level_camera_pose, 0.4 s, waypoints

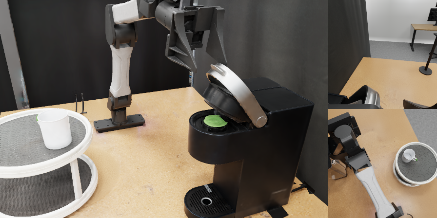R 95 192 582, 49 20 -85, -87 0 -50, 74. Camera 603, 1 45 89, 100 -1 0
R524548395549520415413500450074

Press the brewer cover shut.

R513560392550526418415500448074
